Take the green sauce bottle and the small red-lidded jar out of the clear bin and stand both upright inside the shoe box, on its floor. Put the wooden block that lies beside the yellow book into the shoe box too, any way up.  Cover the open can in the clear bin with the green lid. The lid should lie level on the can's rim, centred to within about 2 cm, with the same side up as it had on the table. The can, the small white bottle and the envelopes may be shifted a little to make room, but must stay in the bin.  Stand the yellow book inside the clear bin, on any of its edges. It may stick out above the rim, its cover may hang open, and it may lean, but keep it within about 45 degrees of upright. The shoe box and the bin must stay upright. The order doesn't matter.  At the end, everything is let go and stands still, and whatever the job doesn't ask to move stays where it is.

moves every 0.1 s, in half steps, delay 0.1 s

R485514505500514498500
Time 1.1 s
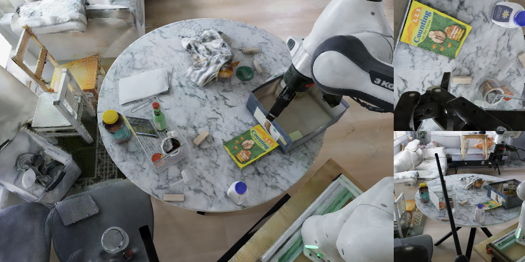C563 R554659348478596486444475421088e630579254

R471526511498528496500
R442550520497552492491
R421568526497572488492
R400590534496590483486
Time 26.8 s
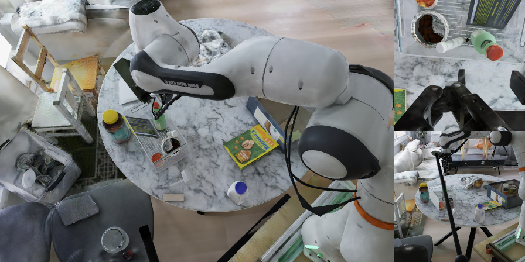C563 R464681376496600498442499581057e563596305

R478534522503510488500
R494516517503510488500
R503504512505508490500
R505502509505508490500
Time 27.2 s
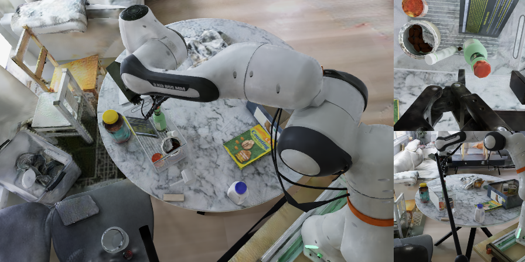C563 R459686378496600498443500582057e557602309

R507504507505508490500
R506506505503506492500
R502508504503504494500
R500508502
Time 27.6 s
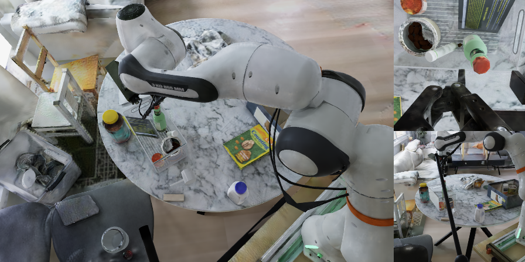C563 R459685378499600499445500583057e556603309

R500504502
hold
hold
hold
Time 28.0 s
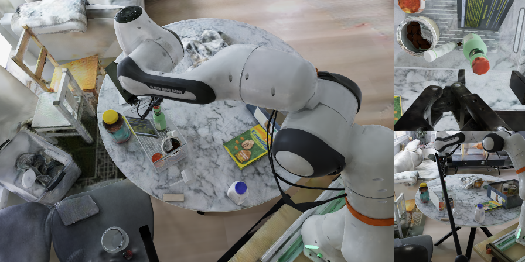C563 R459686379501600500445500584057e555604309

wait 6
R502528496
R504556496
R502586496
R498606500
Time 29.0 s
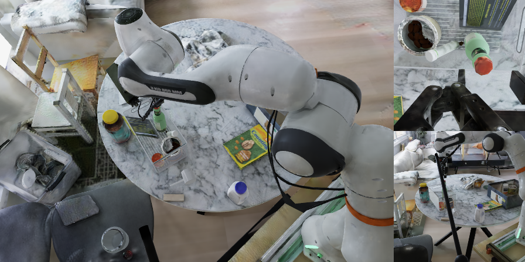C563 R460689378502600499445502584057e555605309

R496608504
R495602506
R493568505
R492538503
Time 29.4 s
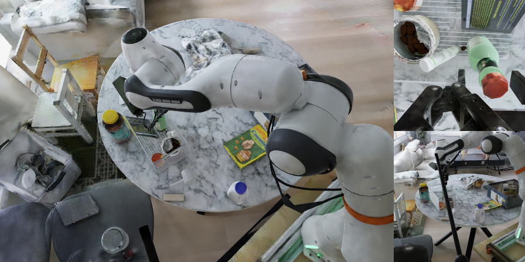C563 R461704378503600498446503584057e553607311

R492514503504500504500
R492502503503500506500
R492500503503500506460
R494500503504500504460
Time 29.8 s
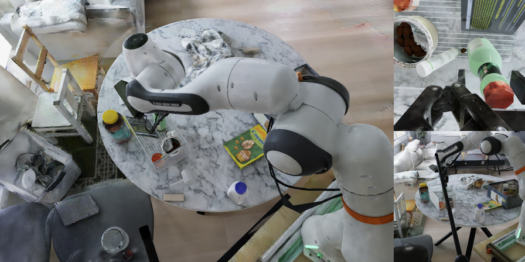C563 R460707378502600499445502584055e553609311

R498502500502500504460
R500502498500500502460
R502500496500500502465
R502498496500500502474
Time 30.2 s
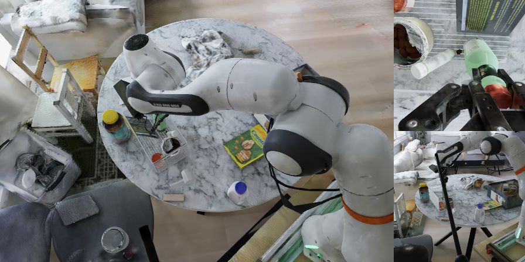C563 R459707379501600500445500584026e553609311

R502498496498500502474
R502498496498500500474
hold
hold
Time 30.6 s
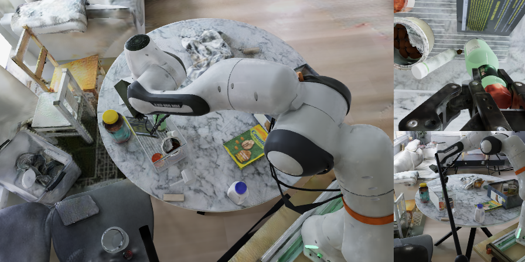C563 R460707379500600500446500584026e553608311

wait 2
R491490493
R483482486
R472482481
R464482478
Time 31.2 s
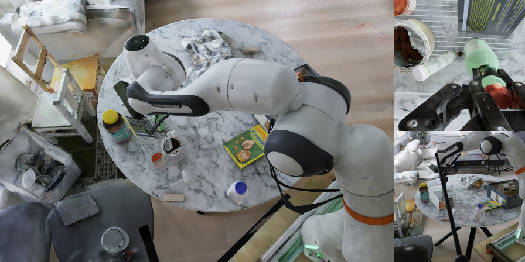C563 R459707377500600500445500584026e553608310

R462478480
R461476484
R470458495
R479442504
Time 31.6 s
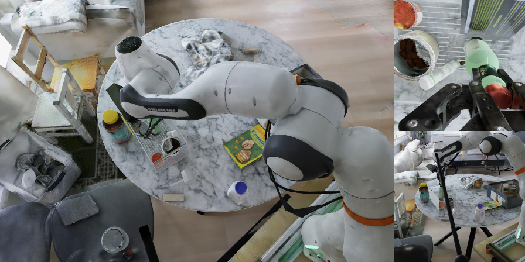C563 R454704373500600500443500582026e552608309

R493410513500506498490
R504382519500506498490
R512358521500506498490
R516346520
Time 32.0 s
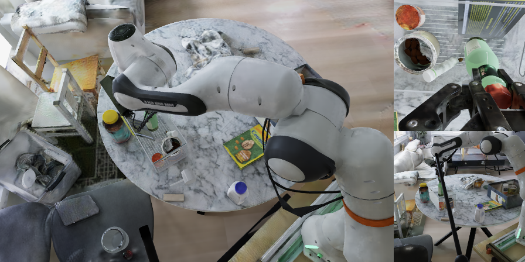C563 R454692374500600500444500583026e552607308

R516364518
R512388515
R507436513
R503472512
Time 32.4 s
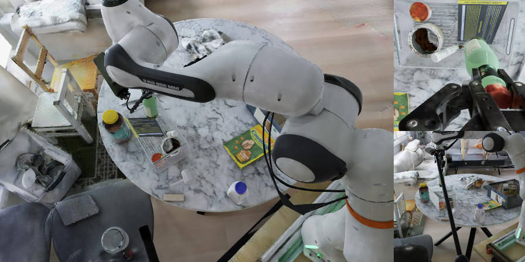C563 R456672375500600500445500584026e555603306

R501494512
R499502512
R499502512
R499502512
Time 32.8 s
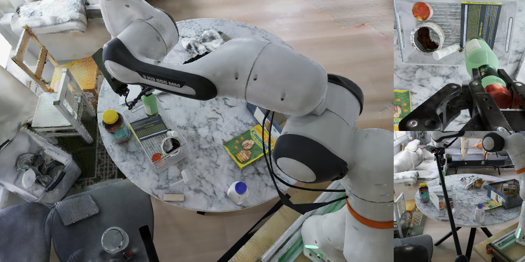C563 R457669375500600500446500584026e555603306

R497500514
R495498514
R495496512
R495496508
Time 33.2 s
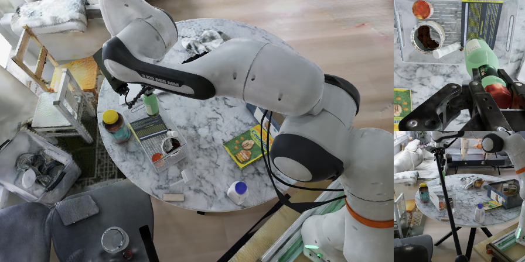C563 R457670376501600499446501584026e554604307

R498496502
hold
hold
hold
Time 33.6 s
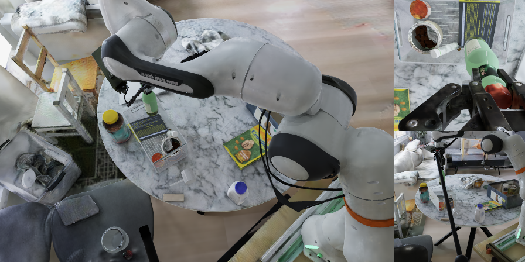C563 R456670377501600500446501584026e553605308

hold
hold
hold
hold
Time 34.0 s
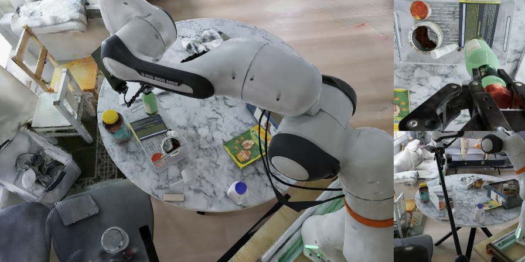C563 R456669376500600499445501584026e554605308

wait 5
R528500505
R555500510
R601498518
R634494526
R666490529
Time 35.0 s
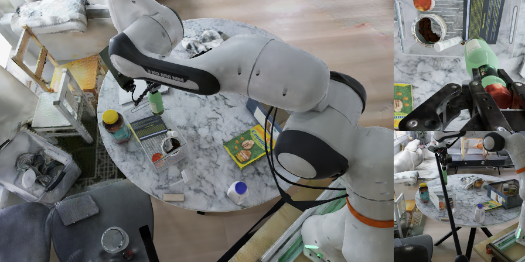C563 R463670379502600498446503584026e558601307

R686490525
R695492520
R694496514501500506490
R690498512503500506490
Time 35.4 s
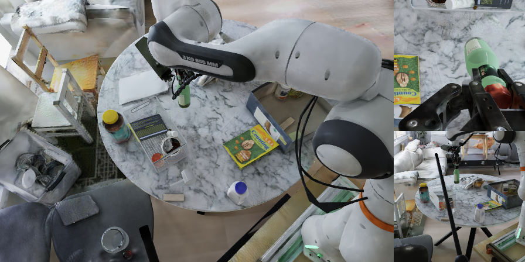C563 R489669386504600499446503584026e571589303

R686500513503500508490
R681498515503500508490
R681498519503498508490
R679496521503498508490
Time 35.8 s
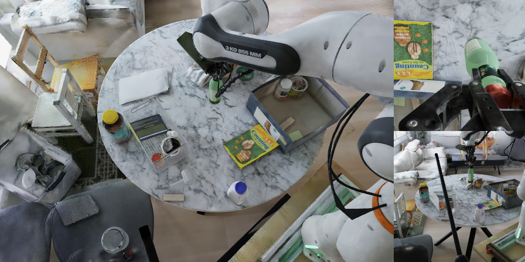C563 R518669390504600498446504584026e585581296

R676496524505498507490
R674496526505500507490
R672494530505500507490
R672498532508498505490
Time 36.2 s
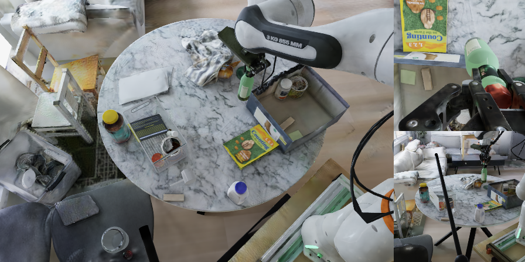C563 R546669394502600497446504584026e596577291

R671500534508498505490
R638536528508498503490
R604572525508498503490
R555606516508498501490
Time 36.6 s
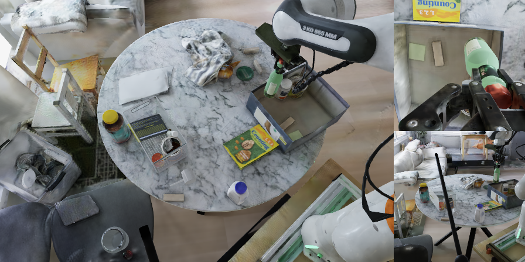C563 R571671398501600497446503584026e602576288

R521626512506498501490
R503634512
R498634516
R496612520
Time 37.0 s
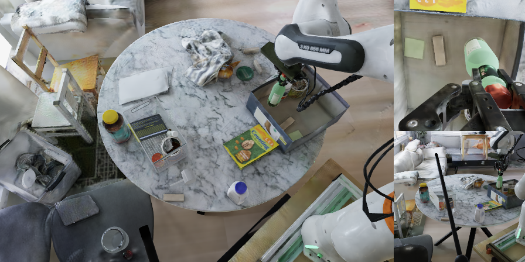C563 R577689397502600498445503584026e601577291

R496590520506502503490
R496566522506502505490
R494552521506502505490
R494530521506500505490
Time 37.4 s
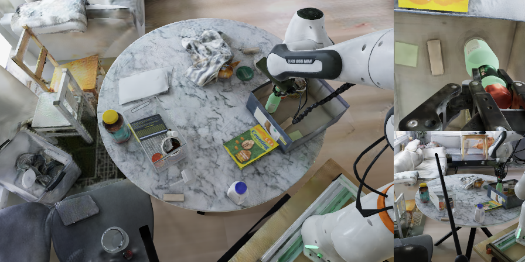C563 R577703397502600497445504584026e597579297

R496516520506500505490
R496504520506502505490
R494500519506502505490
R496498520506502505490
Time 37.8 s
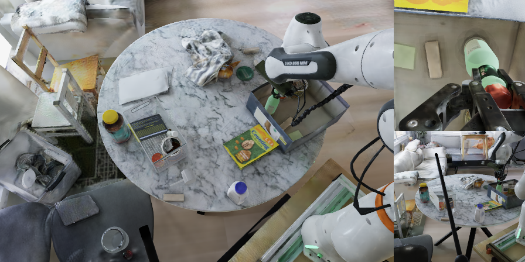C563 R577706398502600497445504583026e596580299

R496498520506502505490
R498500516506502503540
R501500512504500500540
R501502506502500500540
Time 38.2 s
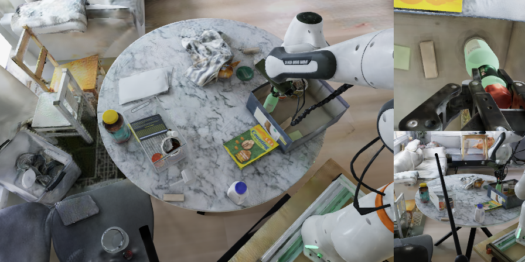C563 R576706399500600499445501584030e596580299

R500504502500500500535
R498504500498500500526
R498504500498500500518
R498504500498500500509
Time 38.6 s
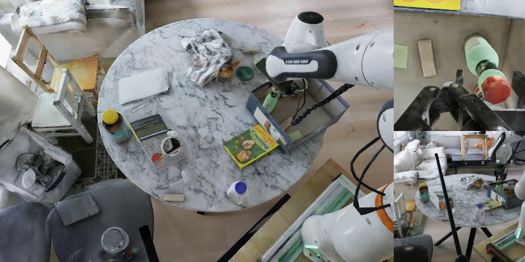C563 R576706400500600500446500584065e596580299

hold
hold
hold
hold
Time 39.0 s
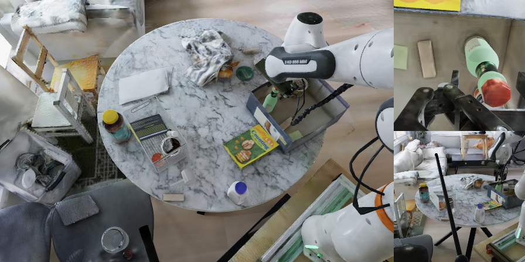C563 R576706400500600500446500584070e595580300

hold
hold
hold
R500498496
R500498496
R500498496
R500498496
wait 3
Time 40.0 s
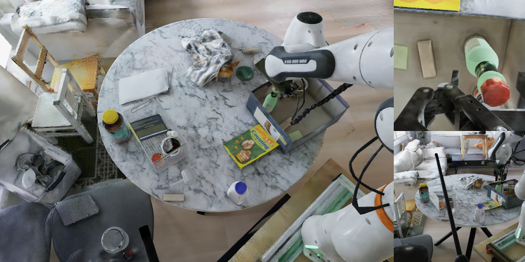C563 R576706400500600499446501584070e595580300

hold
R500472498
R500446498
R498404498
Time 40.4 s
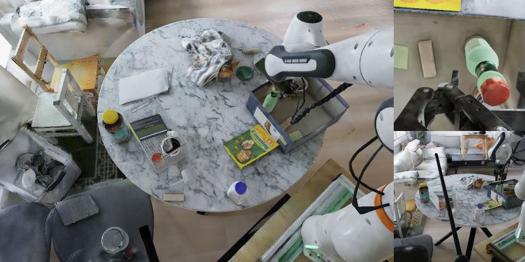C563 R576706400500600499446501584070e595580299

R496368496
R455382473498502500500
R413412451494506499500
R372458432490510499492
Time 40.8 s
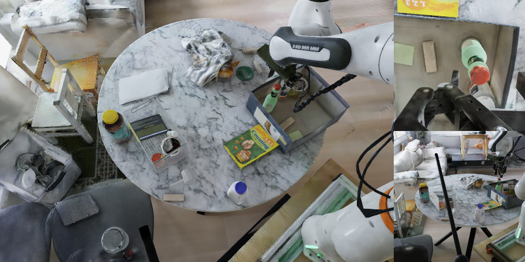C563 R572690399497600497445501583070e598578294

R349494426488510497492
R339514425486512499491
R338520429486514501500
R342520435486516501493
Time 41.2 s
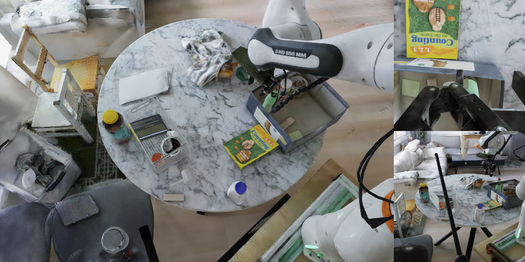C563 R548687387496599490446506584060e596577291

R341520441484516500500
R341520443484516500493
R339520443484516500500
R337522445484516500492
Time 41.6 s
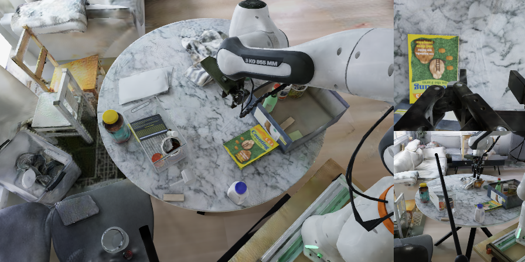C563 R523688375493598482449512585052e589579293

R335522445484516500500
R335522445484516500493
R335524447484516498500
R338532449486514499495
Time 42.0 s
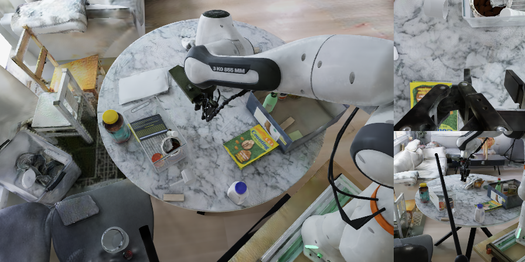C563 R498690364489596474451518586044e579583297

R342542451488514499500
R356558457490512497500
R365570462494512495500
R388570474496510496500
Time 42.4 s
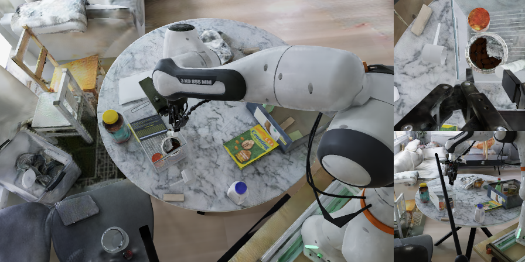C563 R476695353488594468453523585040e568590301

R403564484500510498500
R434544501502512500500
R458526514502512500500
R478512518504512500500
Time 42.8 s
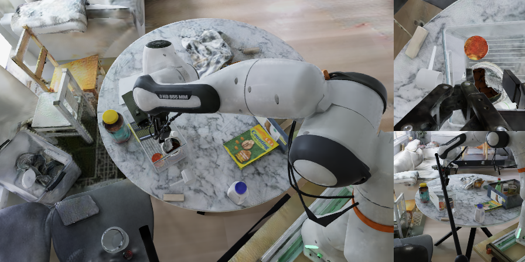C563 R464703348490594466453525585040e560596303

R486504519504512500500
R490504517504512500500
R492506515502510500500
R495508514502508500500
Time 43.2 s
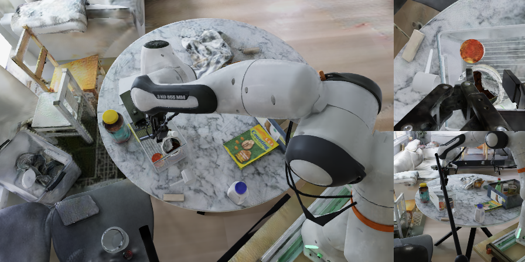C563 R462703349489594467455525586040e559598303

R495508510
R497506506
R498502502
hold
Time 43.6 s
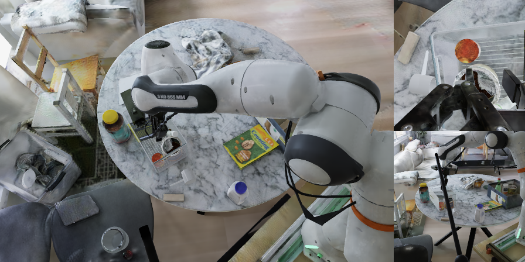C563 R461704350488594468457524587040e558598304

hold
hold
hold
hold
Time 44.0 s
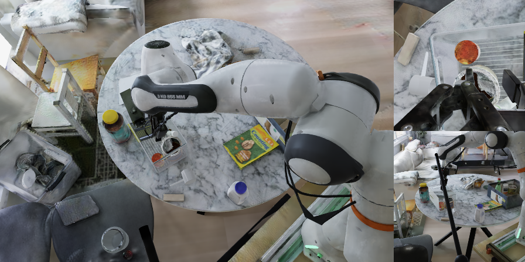C563 R461704350487594468457524587040e558598304

hold
R499524492
R496546483
R493572475
R491590469
R494594465
R492588465
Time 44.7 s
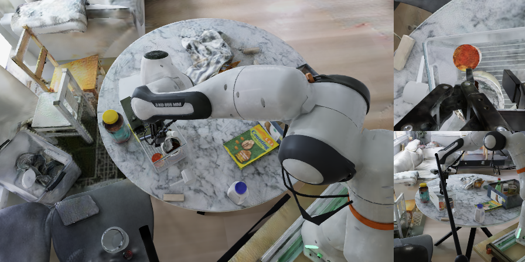C563 R459713348488594468457524587040e556601305

R493574467
R493562469
R496548477
R500538484
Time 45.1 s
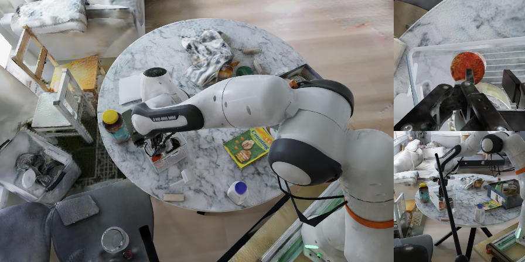C563 R458725344489594468458524587040e552605306

R501524488
R503518490
R503518490
R503518490
R503518490
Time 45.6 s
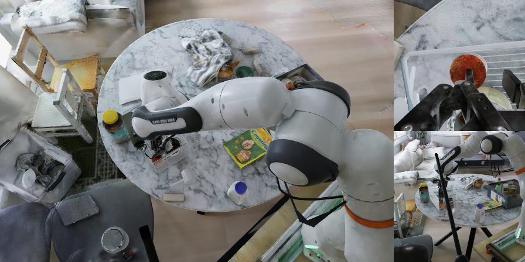C563 R458727343488594468458524587040e552606306

R505518490
R507518493
R509518493
R509518493
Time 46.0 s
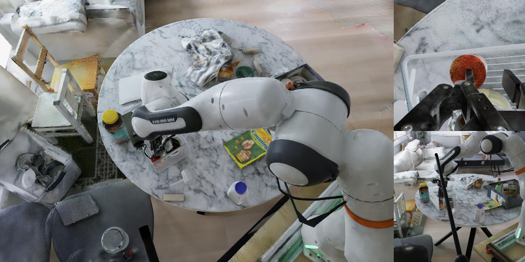C563 R457727343487594468459524588040e551606306

R509518493
R509516493
R509516493
R509516493
R504516500
R499516510
R494516517
R489516525
R485516533
R484516537
R484516537
R484516537500494498500
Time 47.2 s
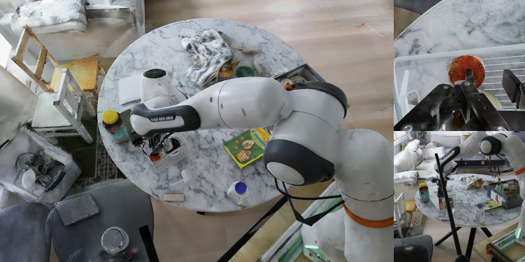C563 R455727346486594469459523588040e551608307

R491516529498494496500
R496518522498494496500
R501518514498494496500
R503518510498494496500
